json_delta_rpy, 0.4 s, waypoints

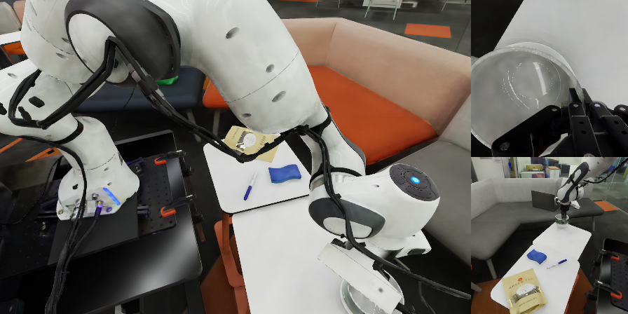R 520 -415 77, -2 -1 -100, -43 90 0, 6. Camera 218 -551 699, 20 70 -69, 95 -32 -5

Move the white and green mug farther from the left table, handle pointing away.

{"arm": {"position": {"x": 2.9, "y": -1.8, "z": -4.4}, "rotation": {"roll": 0.7, "pitch": -0.8, "yaw": 1.5}, "grip": 0.43}}
